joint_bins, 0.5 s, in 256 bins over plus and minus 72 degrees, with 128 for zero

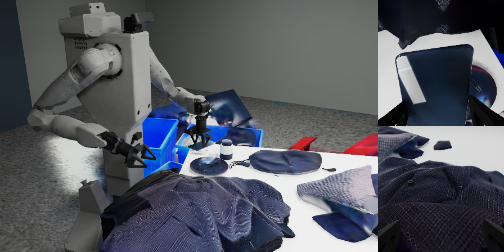R joints 53 -3 -15 137 -10 -14 8, 314 -314 308, 95 -1 -32, -1 -100 1, 89. L joints 19 40 -45 -116 -50 25 98, 402 125 230, -4 -3 -100, -90 44 2, 65. Camera 962 -1594 994, -32 88 -34, 94 34 0

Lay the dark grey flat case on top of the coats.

131 131 125 129 129 130 132 253 149 104 108 147 135 123 128 147
